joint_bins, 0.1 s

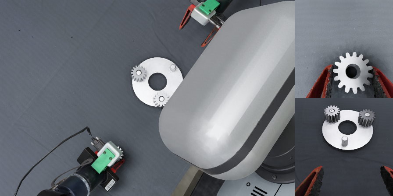R joints 2 104 -51 13 -25 -58, 269 -225 88, 8 79 -61, 99 -11 0, 63. L joints -2 126 -57 13 40 40, 265 141 17, -10 -66 -74, -99 15 -1, 42. Camera 170 125 958, 11 -16 -98, -82 -57 0

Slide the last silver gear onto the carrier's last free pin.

128 128 128 128 128 128 195 125 132 132 132 132 117 0
